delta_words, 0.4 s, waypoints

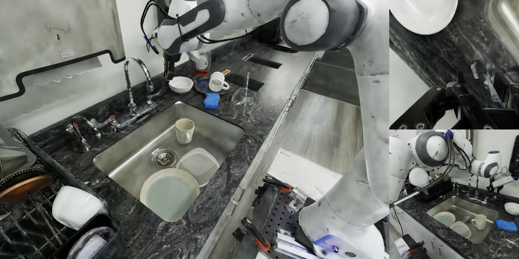R -105 400 818, -24 94 24, 20 29 -94, 42. Camera 542, 4 66 75, 100 -7 0

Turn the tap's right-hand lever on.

R left 3 down 13 away 2 tipaway 1 close 1
